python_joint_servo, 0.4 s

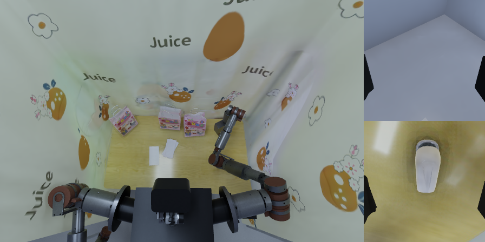R joints -59 111 126 -98 -42 116 -58, 457 -328 78, -12 -7 -99, 47 -88 1, 72. L joints -8 -109 100 -109 -54 136 -36, -409 272 237, -65 -53 54, 62 -78 -2, 72. Camera 1 -24 1309, 40 0 -92, 1 -100 1
right.servo_j([-1.029, 1.938, 2.207, -1.718, -0.735, 2.018, -1.007])
right.gripper.move(0.072)
left.servo_j([-0.145, -1.895, 1.740, -1.908, -0.947, 2.369, -0.624])
left.gripper.move(0.072)

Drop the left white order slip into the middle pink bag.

left.servo_j([-0.557, -1.854, 1.931, -1.985, -0.999, 2.377, -0.634])
